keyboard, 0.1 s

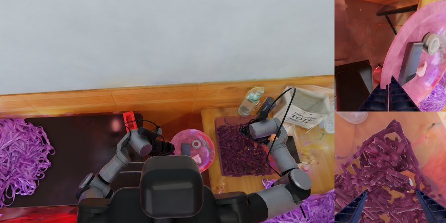R 452 1262 419, 12 97 23, 88 0 -48, 87. L 30 1249 329, 56 83 8, 82 -56 11, 4. Camera 1331, 0 91 42, 100 0 0

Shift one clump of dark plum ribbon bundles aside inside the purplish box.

R> f3 w1 L> x4
